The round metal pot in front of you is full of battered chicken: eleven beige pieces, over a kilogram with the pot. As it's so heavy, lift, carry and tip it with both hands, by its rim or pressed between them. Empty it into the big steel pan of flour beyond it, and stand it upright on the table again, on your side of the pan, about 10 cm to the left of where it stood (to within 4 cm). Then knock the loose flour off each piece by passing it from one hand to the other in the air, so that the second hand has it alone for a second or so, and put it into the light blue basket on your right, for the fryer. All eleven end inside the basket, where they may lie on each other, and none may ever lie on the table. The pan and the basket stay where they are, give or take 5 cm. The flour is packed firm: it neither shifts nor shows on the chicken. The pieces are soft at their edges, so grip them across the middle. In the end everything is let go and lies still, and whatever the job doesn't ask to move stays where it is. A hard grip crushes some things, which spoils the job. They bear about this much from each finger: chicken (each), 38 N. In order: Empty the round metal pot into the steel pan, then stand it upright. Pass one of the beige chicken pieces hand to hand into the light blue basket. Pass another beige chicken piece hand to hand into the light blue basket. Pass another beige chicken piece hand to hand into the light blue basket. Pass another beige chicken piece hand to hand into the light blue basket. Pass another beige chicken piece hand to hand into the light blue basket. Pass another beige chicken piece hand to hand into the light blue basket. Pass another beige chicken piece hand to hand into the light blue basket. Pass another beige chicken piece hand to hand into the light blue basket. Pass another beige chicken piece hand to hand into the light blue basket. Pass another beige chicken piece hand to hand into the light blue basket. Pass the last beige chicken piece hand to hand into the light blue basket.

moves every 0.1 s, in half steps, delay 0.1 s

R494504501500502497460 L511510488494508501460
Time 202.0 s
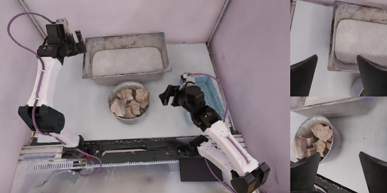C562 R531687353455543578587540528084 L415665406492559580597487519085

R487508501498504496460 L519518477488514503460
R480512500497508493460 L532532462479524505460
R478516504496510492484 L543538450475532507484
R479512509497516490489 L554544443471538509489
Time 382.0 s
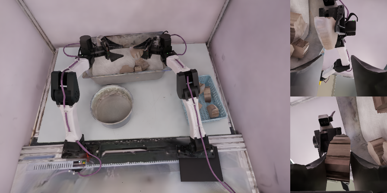C562 R489695433406515530507596474041 L470687423590514540507402518065

R573420437533486455490 L502510511546508536500
R571446433527488453490 L506514522549506538500
R574462432521488451490 L506528526548502539500
R578464433519490452490 L511544530545502540500
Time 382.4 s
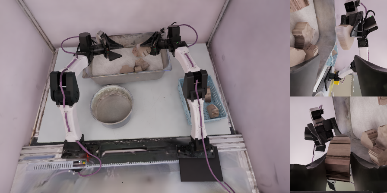C562 R500687428410531530528595487041 L470687424589519541522403496073

R580456434522492452490 L512556531542502540500
R582452431522492452490 L513558534544502542500
R581448428523492455490 L510552534544500542500
R579444428524490456490 L509546536546500543500
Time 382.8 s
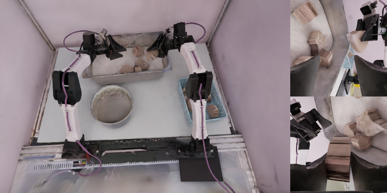C562 R511689422418550529550586491041 L472693427586526543539411477073

R579446428524490456490 L508540537548500542500
R577450430524492456490 L508540540548502542500
R577456430522492456490 L506542539548502542500
R577464430520492458490 L505542541548500542500
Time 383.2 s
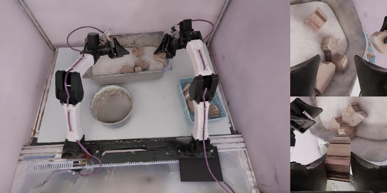C562 R522686415430564532567574499041 L474699430581533548554427459073

R577470430518492458490 L505542541548500542500
R577476430518492458490 L507540542550500541500
R576478432516494460490 L507544542550500541500
R576478432516494460490 L506548544550500541500
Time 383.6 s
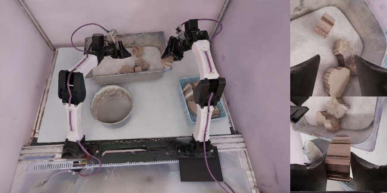C562 R533686406444575535582558505041 L476704434575537555566452442073

R577476435516494460490 L505552541550500541500
R576476436518494461490 L505548541548500539500
R576478436516494460490 L504544540545500537500
R574482435516494460490 L501532536536500529500
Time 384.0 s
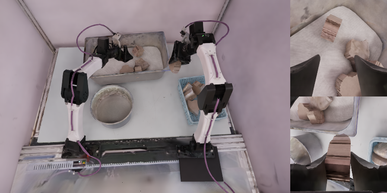C562 R544685398458583538591542509041 L478711437569539561571477434073

R574480438518494461490 L499522529528498520500
R574482438518494461490 L496514522519498511500
R574482442518494461490 L496510516513498507500
R573482449520494462490 L498508513508498503500
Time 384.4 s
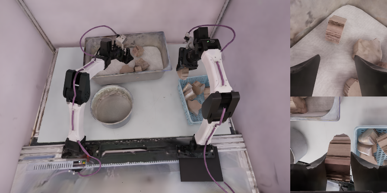C562 R552686389471587540596527511041 L478713439567539564572489431073

R572484451520494462490 L499510512
R572486451521494464490 L500510510
R572486451521494464490 L500510507
R571484453521494464490 L501506506
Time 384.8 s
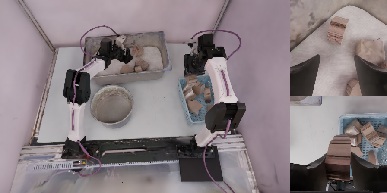C562 R562686380485589543598510514041 L478713440566538565572491432073

R570484457521494464490
R570486457520496462490
R566490459519496464490
R553488471515496472490
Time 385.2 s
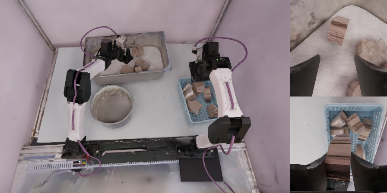C562 R571687372497588548598494516041 L478714441566537566573492432073

R546486477515496476490
R542486483514496478490
R537492482512496479490
R533490482511498481490
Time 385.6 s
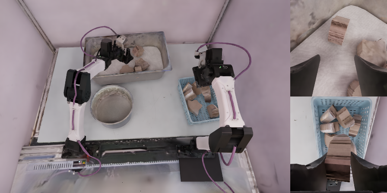C562 R577687367506586551597484517041 L478714441566537566573492432073

R528486488513498485490
R526486492512498487490
R525488493511498488490
R523490492509498487490
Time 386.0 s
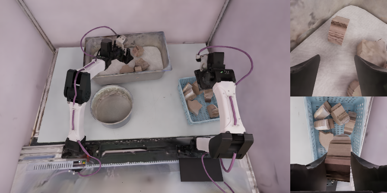C562 R580687364510584553596477517041 L478714441566537566573492432073

R521490491509498487490
R520490492510498490490
R515488496509500491490
R513488499509500494490
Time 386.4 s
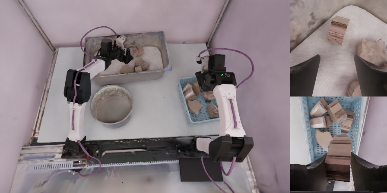C562 R582687363513584553595474518041 L478714441566537566573492432073

R508488503509500494490
R508488503508498496490
R508488503508498496490
R508488503508498496490
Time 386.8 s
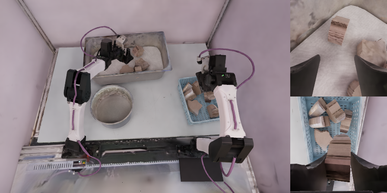C562 R582687363513583554595474518041 L478714441566537566573492432073

R506490502508500496490
R503494502
hold
hold
